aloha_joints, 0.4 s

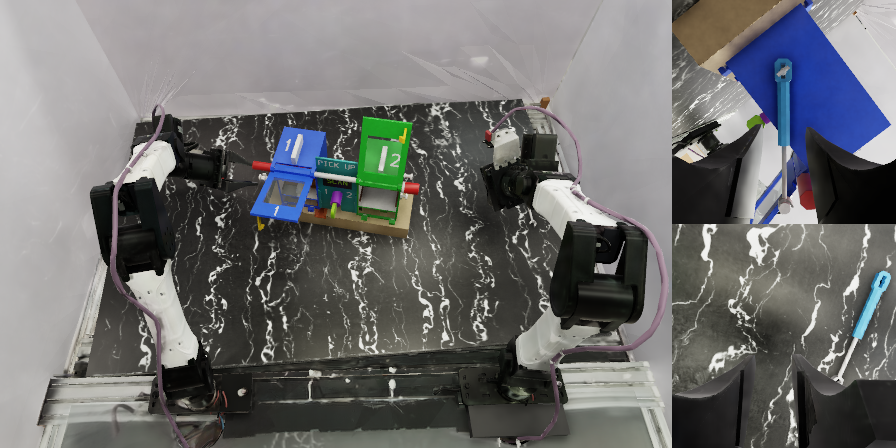R joints -8 93 59 -17 -12 -25, 398 -336 96, 63 13 -77, 34 -93 12, 31. L joints 8 122 94 -45 51 -62, 450 218 136, 29 -75 -60, 78 -18 60, 33. Camera -184 18 967, 51 1 -86, -2 -100 -3
[0.141, 2.136, 1.636, -0.788, 0.896, -1.089, 0.37, -0.131, 1.630, 1.034, -0.300, -0.207, -0.439, 0.35]

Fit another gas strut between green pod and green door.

[0.141, 2.136, 1.636, -0.788, 0.896, -1.089, 0.37, -0.226, 1.893, 1.372, -0.538, -0.162, -0.364, 0.33]
